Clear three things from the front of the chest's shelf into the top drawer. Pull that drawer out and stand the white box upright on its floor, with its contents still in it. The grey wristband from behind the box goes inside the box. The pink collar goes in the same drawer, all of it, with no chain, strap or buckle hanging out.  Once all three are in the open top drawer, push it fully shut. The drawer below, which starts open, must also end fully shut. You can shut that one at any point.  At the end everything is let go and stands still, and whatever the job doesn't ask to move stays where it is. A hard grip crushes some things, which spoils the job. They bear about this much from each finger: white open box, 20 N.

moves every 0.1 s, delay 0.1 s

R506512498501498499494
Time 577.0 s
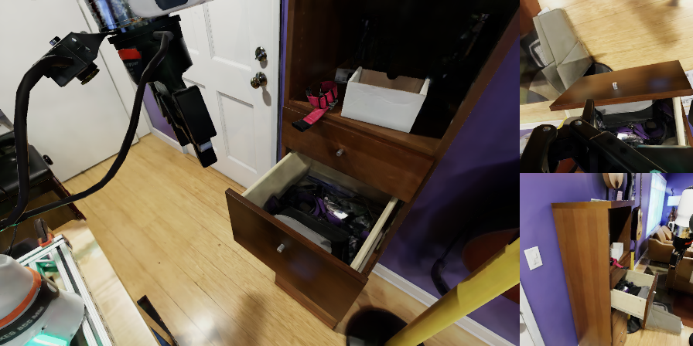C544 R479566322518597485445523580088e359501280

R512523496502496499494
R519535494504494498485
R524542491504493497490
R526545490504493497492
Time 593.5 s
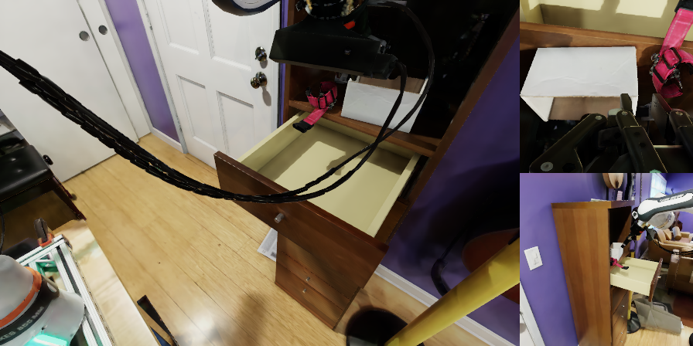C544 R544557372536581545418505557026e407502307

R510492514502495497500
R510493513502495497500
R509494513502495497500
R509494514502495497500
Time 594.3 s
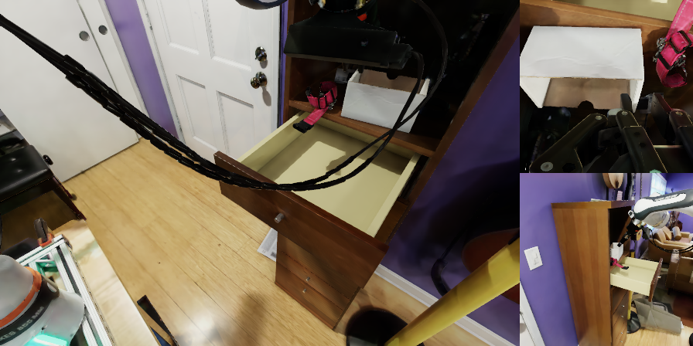C544 R548555377535581547415506553026e411504309

R502495505502497498500
R501496505502497498500
R501496503501498498500
R501498502
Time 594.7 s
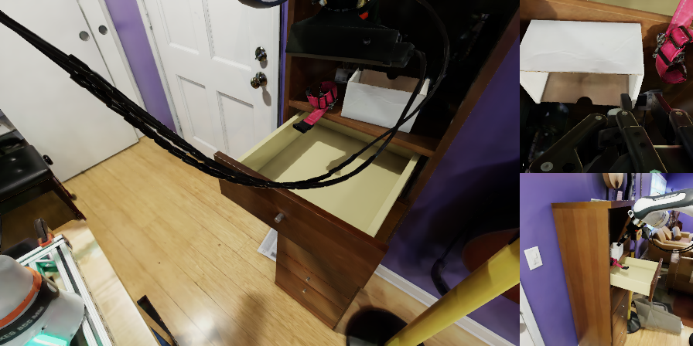C544 R548554378535580549415506552026e412504309

hold
hold
R502500498
R502500498
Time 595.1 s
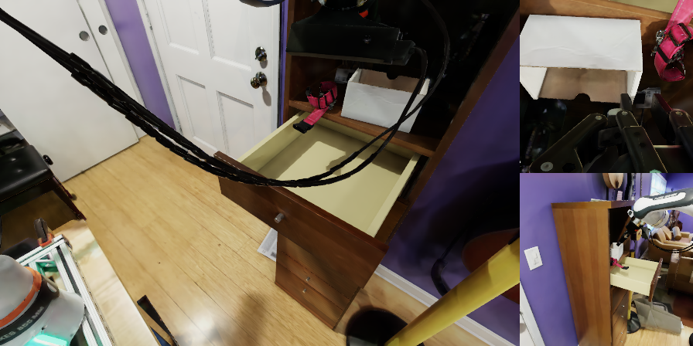C544 R548554379535579550414506551026e411504310

hold
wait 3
R503510506
R506520511
R509528517
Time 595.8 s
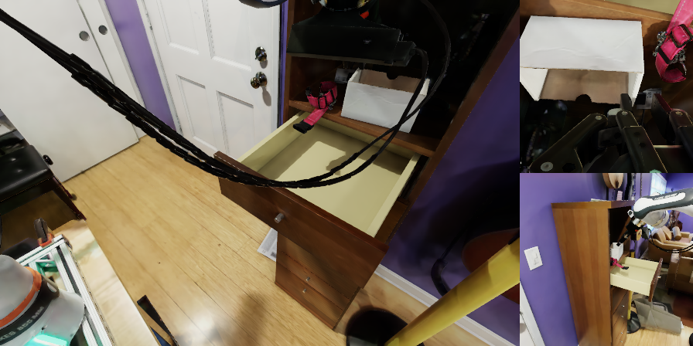C544 R549555379535579549414506551026e412504310

R512533520
R510525515
R510521514
R509515513
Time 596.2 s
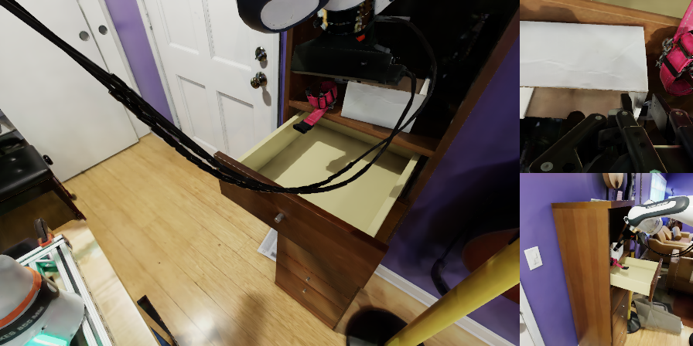C544 R551564383535580549414506551026e416507313

R508510511
R506506509
R504503506
R503500504
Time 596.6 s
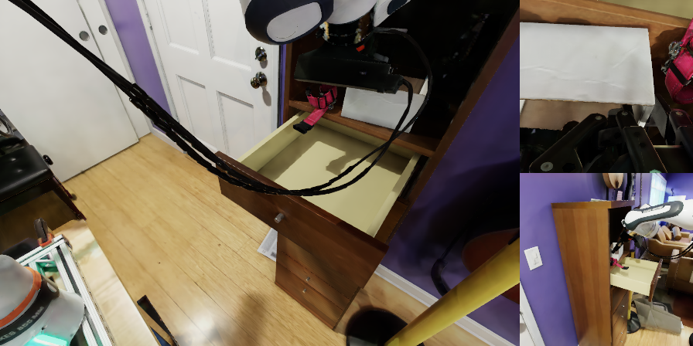C544 R553568386535580549414506551026e418508314

R502499503
R502499503
R502499503
R502500503501500499483
R501500502501500499483
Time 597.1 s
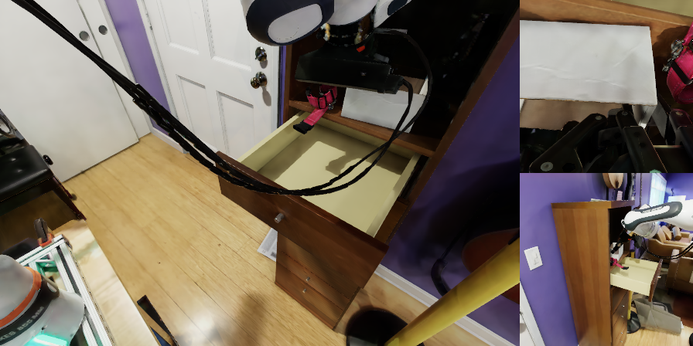C544 R553568387535580549414507551024e418509315

R501500500501500500486
R501500499501500500495
R500500498
hold
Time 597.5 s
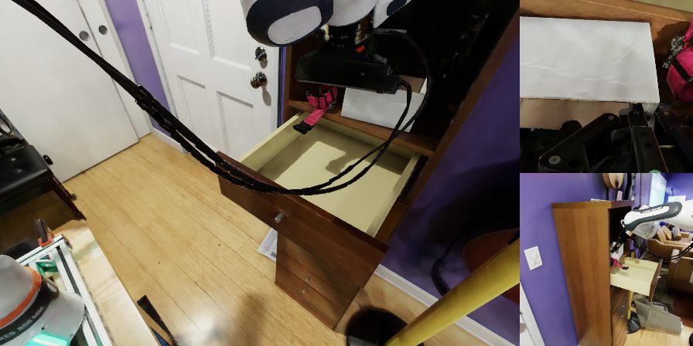C544 R553568387536579550414506551009e419509315

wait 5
R498495499
R498489498
R497484497
R496479497
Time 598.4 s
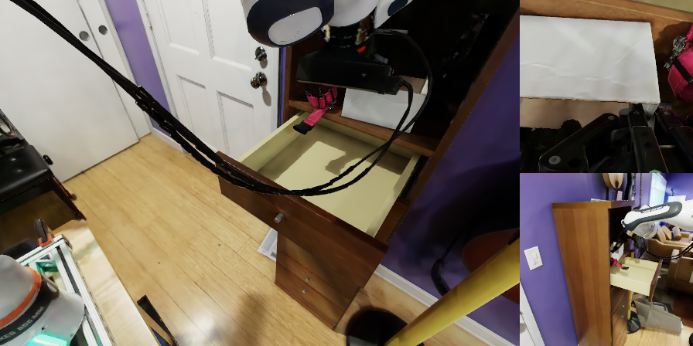C544 R554568387536579550414507551009e419509314

R495481497
R494486497
R493491497
R492494497498499503500
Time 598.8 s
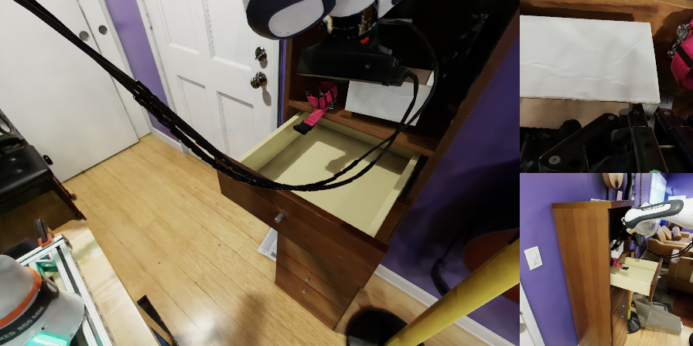C544 R555564387538578551415508551009e418509314

R492495497498499503500
R493495496498499503500
R495495496
R496496496
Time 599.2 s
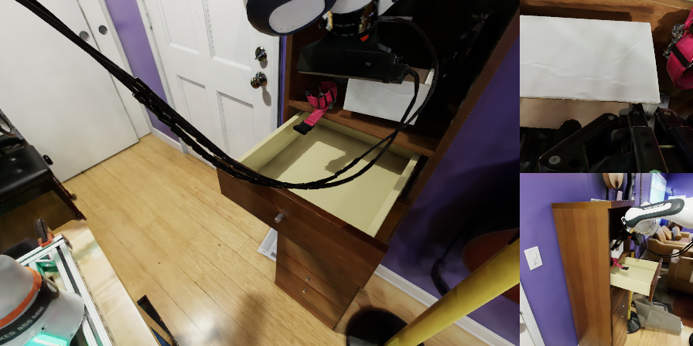C544 R554563387536579551414507550009e418508314

R498498498
hold
hold
hold
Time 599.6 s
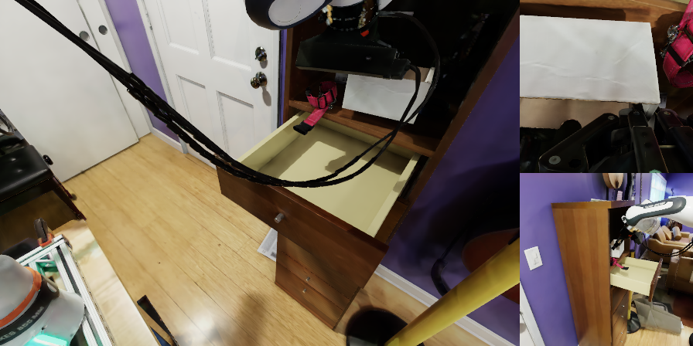C544 R553562386535579550414506550009e418508314

hold
hold
hold
hold
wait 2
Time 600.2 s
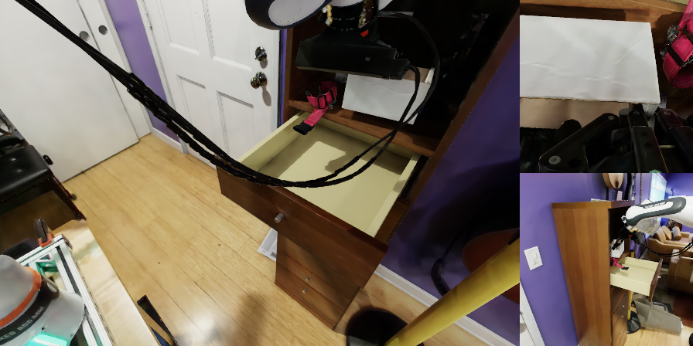C544 R553562386535580550414506550009e418508314

hold
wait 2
R494501488500503500500
R487501477500505501500
R479501465499507501500
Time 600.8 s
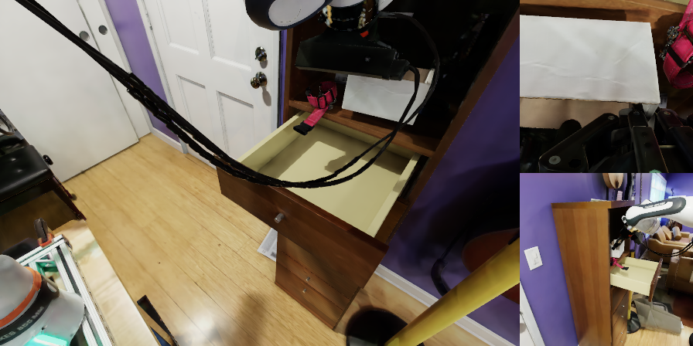C544 R553563385535580549414506551009e417508313

R471499457499508501500
R467496455499508500500
R464496454499508500500
R462498453499508500500
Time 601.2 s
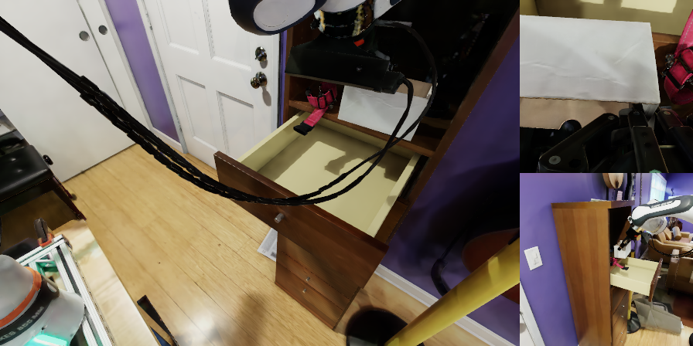C544 R549563375536581546418504557009e411504310

R463500455499508500500
R469515463499507500500
R474529472499505499500
R481535481499504499500
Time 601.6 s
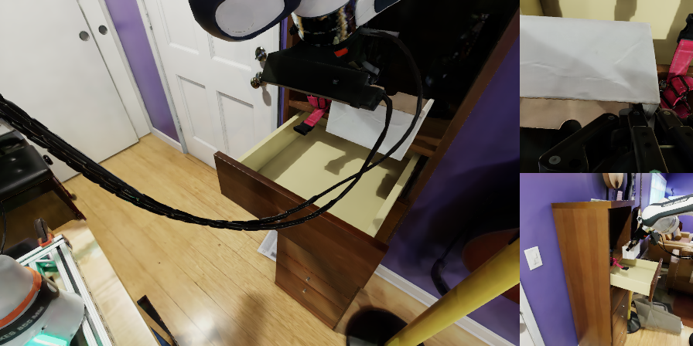C544 R541564363537583542422503562009e403500305

R487542489
R492545495
R495544500501500497500
R497541503501499496500
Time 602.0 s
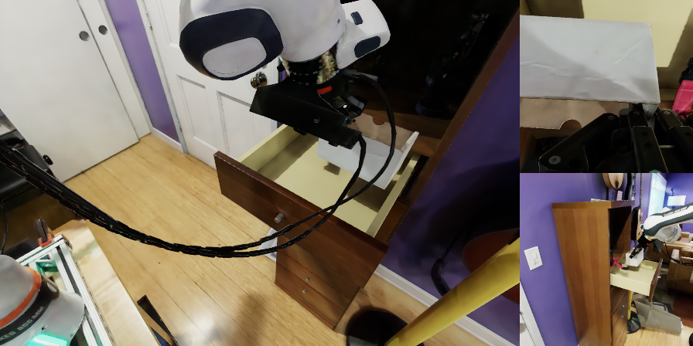C544 R538575359537584540424503565009e401500304

R499537504501499496500
R500530503501499496500
R501524503500499496500
R501518502500498496500
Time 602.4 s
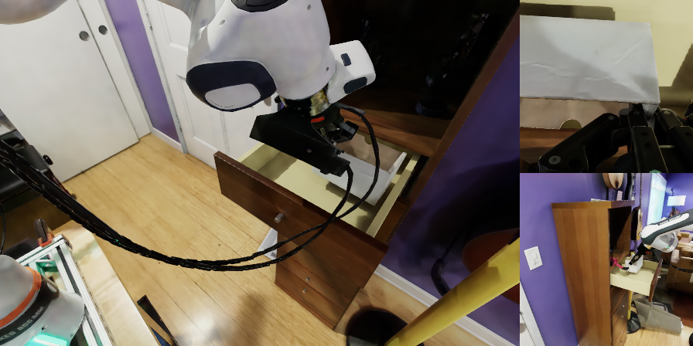C544 R538587360537584540424502565009e404501306

R501513502500498496500
R500510502501499497500
R500510501500499497500
R500510501500499496500
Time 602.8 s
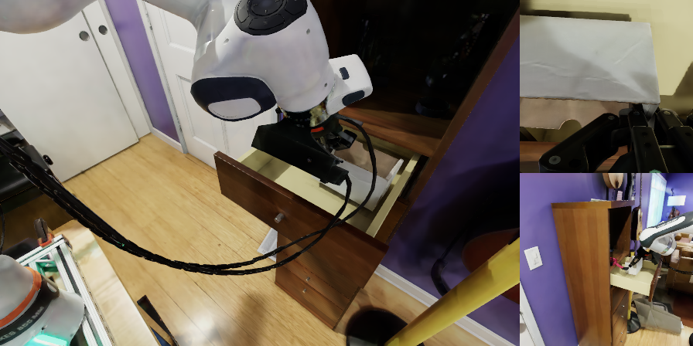C544 R538591360537584540424502565009e406502307

R500511501500499496500
R500512502500499496500
R500509501500499497500
R500506501500499497500
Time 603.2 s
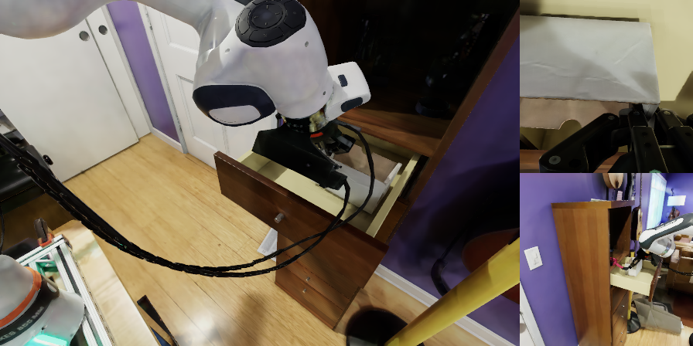C544 R538594360537584540424503565009e407502307

R500503501500499497500
R500502501500499496500
R500502501500499496500
R499502500
